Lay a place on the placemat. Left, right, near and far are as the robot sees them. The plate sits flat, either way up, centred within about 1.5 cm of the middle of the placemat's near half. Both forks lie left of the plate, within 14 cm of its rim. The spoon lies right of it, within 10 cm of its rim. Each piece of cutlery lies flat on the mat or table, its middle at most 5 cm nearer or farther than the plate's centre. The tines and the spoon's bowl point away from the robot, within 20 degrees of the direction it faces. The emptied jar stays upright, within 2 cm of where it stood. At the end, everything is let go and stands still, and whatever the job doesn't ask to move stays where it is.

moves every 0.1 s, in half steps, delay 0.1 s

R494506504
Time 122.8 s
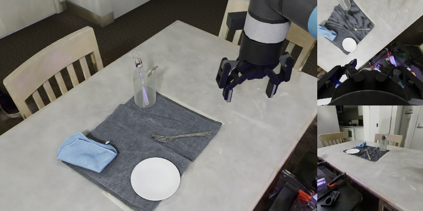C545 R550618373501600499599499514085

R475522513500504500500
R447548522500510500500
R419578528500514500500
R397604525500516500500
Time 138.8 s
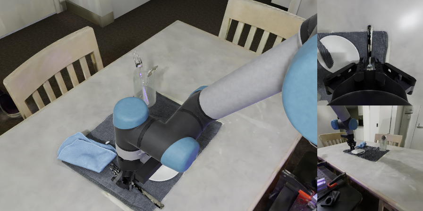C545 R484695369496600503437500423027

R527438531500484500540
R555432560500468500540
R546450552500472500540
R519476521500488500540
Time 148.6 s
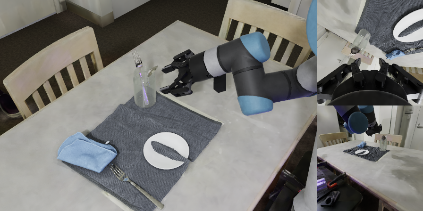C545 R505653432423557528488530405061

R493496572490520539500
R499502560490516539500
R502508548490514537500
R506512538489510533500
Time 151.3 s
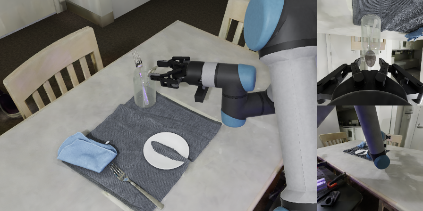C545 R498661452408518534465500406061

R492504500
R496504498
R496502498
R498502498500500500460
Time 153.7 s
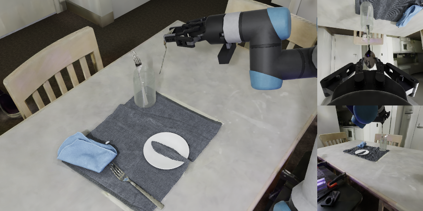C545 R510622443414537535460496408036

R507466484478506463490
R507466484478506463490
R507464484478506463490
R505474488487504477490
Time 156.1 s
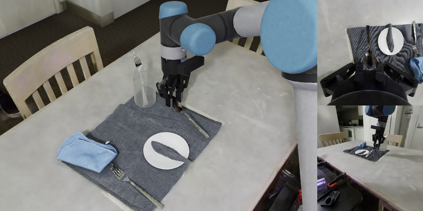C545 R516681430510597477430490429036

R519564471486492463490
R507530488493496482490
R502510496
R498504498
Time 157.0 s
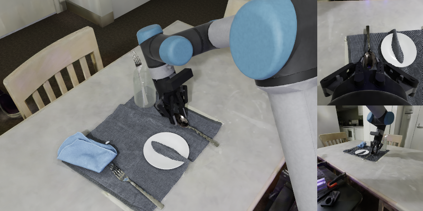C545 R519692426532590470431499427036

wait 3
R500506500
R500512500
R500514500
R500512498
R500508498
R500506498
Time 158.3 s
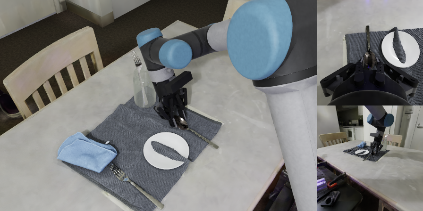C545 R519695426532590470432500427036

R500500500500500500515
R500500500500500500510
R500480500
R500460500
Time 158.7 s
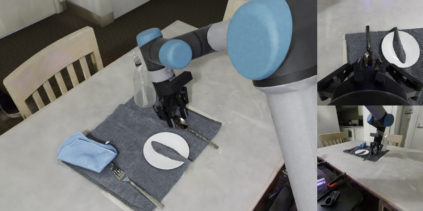C545 R519694426532590470432500427051

R490452492513500511500
R479456485525502523500
R471458479536504532500
R469456479536504532500
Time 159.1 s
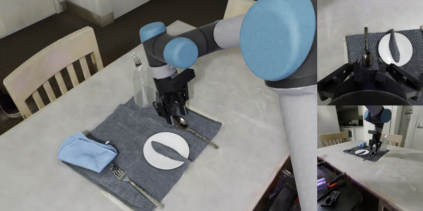C545 R517688424524595478431500428051

R469458477534504533500
R469458477533502531500
R469458477533502531500
R469456477533502531500
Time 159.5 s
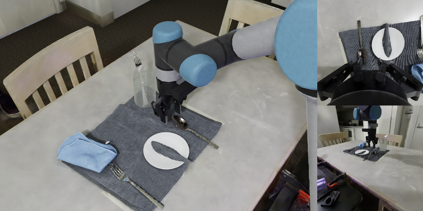C545 R512681420504600499429502429051

R471458477534504533500
R471456477534504533500
R471456477534504533500
R469456477534504533500
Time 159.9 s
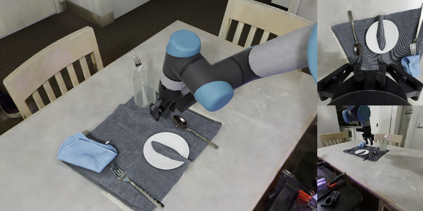C545 R506675416485597520427503432051

R471458477534504533500
R471458475533502531500
R471456475533502531500
R471456475533502531500
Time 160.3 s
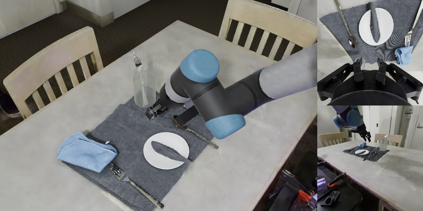C545 R501668412467586540425502434051

R481472485521502521500
R494488492508502508500
hold
hold
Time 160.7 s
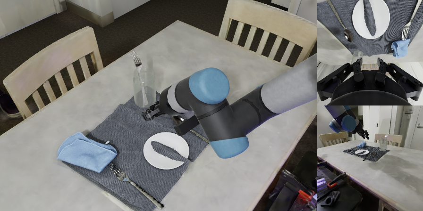C545 R498663409459576550424502435051

R498496502
R498496502
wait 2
R491494522504500504500
R473482575513502513500
R459472644523502525500
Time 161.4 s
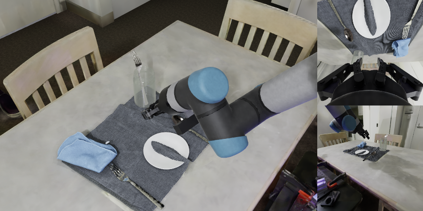C545 R497662412458575551424502435051

R459468692530504533500
R471472704534504533500
R488482675531504527500
R499494616523502517500
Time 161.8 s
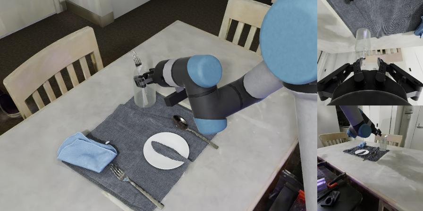C545 R491656444447555565422499437051

R504502554510500508500
R503504516
R502504502
R502504502
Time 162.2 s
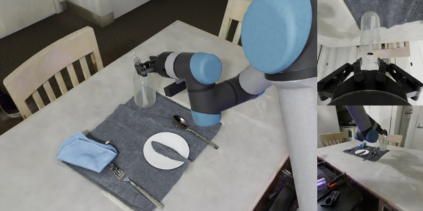C545 R490655454444547568422499437051

R502504500
R502504500
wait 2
R496508506
R490512510
R487514515
R487514513
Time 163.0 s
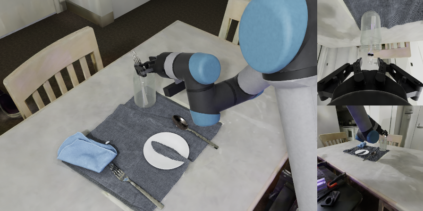C545 R490657456444547568422499437051

R485514513
R485514513
R483512513
R485512513
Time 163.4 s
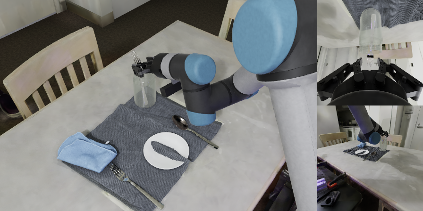C545 R488659458444547568422500437051

R486510511
R490508508
R492506504
R492504502
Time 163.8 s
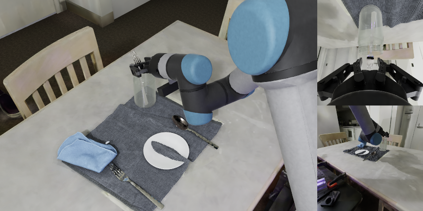C545 R486661460444547568422500437051

R494504500
R496502500
R498500500500500500460
R498500500500500500460
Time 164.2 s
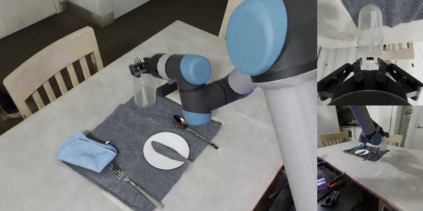C545 R485662460444547568422500437050

R498500500500500500460
R498500500500500500467
R498498500500500500479
R500500500500500500479
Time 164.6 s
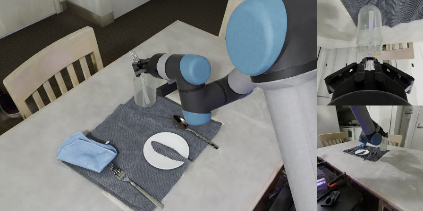C545 R485662461444547568422500437022

R500488500500500500479
R500476502
R498454506
R498438508
R499412512
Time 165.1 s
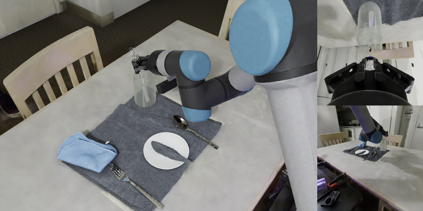C545 R485657461444548568422499437022

R501396512
R499382516
R499378516
R499386516
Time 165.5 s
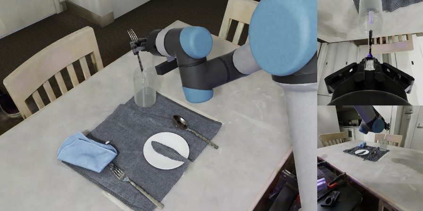C545 R484640463445548568422499437022

R501394514
R488402501491498488490
R475402487479494477490
R465400476471492469490
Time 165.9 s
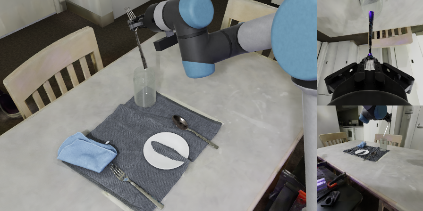C545 R483623465446553566423500437022

R465402476471492469490
R477432483483496481490
R492466492494498492490
R502490498
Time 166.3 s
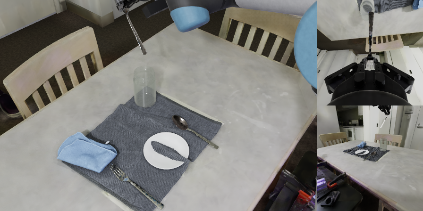C545 R477610461454570554425502433022

R500490498
R502490498
R502492500
R502494500
hold
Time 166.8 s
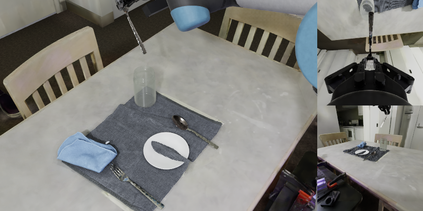C545 R477609461454570554426502433022

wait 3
R486560465488498493490
R464704370459492472490
R466690377463492474490
R480780285444488455490
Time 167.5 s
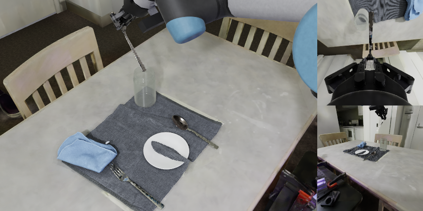C545 R474627449459580543427500431021

R496676358465492470490
R526786237443484443490
R525658347470490465490
R565720259455486444490
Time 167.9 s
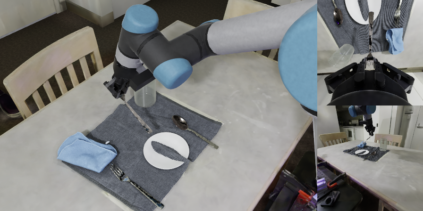C545 R475667415479596516432498427021

R564642329470490459490
R556616357474490465490
R516532463494498490490
R502508498
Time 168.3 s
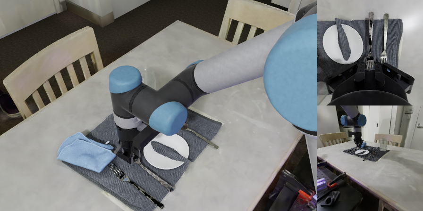C545 R484691387502600498437500423021

R502508498
R502508496
R502508496
R502506498
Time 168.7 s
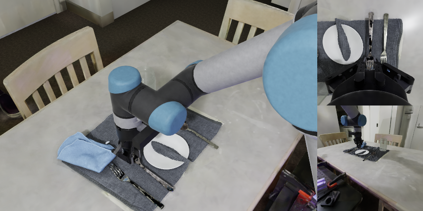C545 R484691386502600498436500423021

hold
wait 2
R500506500
R500512500
R500512500
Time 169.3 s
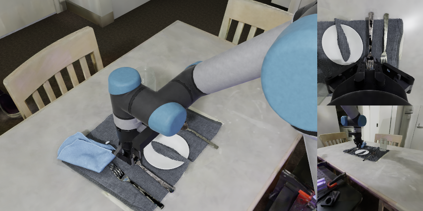C545 R484692386503600498436500423021

R500510500
R500506500
R500506500
R500504498
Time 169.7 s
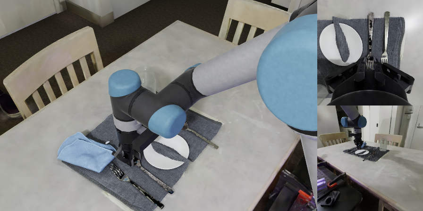C545 R484693386502600498436500423021

R502504498
R502502498500500500514
R502502498500500500514
R502502498500500500514
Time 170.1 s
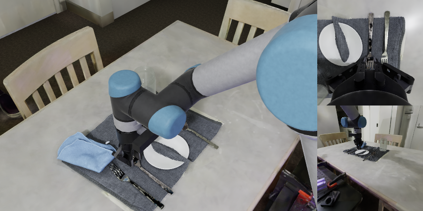C545 R484694386502600498436500423025

R502502498500500500508
R500480500
R500460500
R510424492500500500540
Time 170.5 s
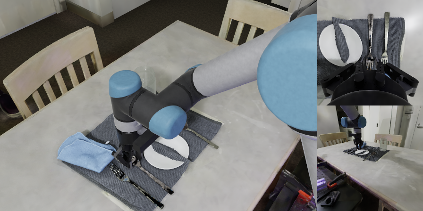C545 R484693386503600498436500423036

R521402483500500500540
R537382470500500500540
R546382464500500502534
R554384457502500502522
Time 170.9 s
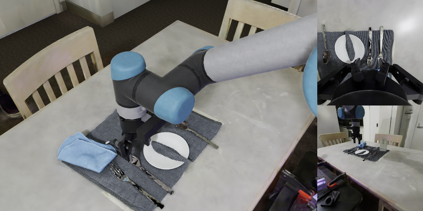C545 R489676382503600497436500423070

R554384455502500502509
R535424472
R515464487
R500496500
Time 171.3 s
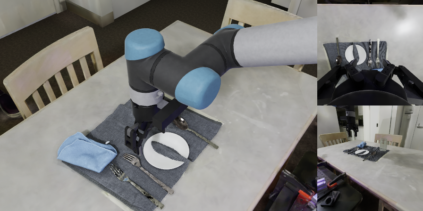C545 R497660376503600498436500423085

hold
R500496502
R500496502
R500496500
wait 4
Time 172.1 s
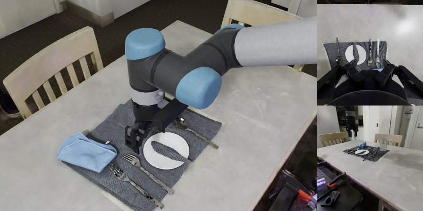C545 R497659376503600498436500423085

hold
hold
hold
hold
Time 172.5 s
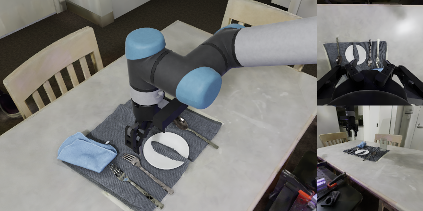C545 R497659376502600498436500423085

hold
hold
hold
hold
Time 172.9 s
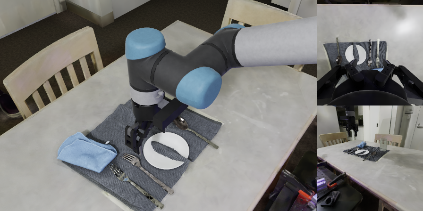C545 R497659376502600498436500423085

hold
hold
hold
hold
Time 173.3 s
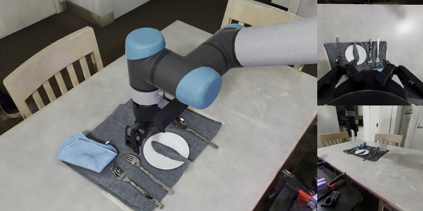C545 R497659376502600498436500423085

done
